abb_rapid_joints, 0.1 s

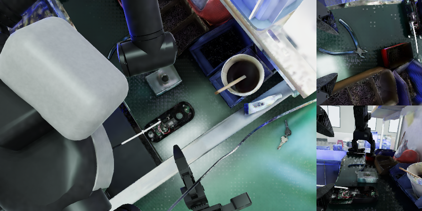R joints 34 -41 -19 -118 -97 66 20, 230 -141 178, 26 92 -29, 5 -31 -95, 92. L joints -105 11 -132 -118 -99 -80 -2, 330 216 115, 16 47 -87, 95 -33 0, 80. Camera 132 -191 1111, 13 19 -97, 83 -56 0
T_ROB_R: MoveAbsJ [34.3,-40.6,-18.8,-117.8,-97.2,66.5,20.3], vmax, fine, tool0;
T_ROB_R: g_MoveTo 92.4;
T_ROB_L: MoveAbsJ [-105.0,10.6,-131.9,-117.9,-99.1,-79.9,-2.1], vmax, fine, tool0;
T_ROB_L: g_MoveTo 80.2;

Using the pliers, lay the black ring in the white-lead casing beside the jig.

Stop;
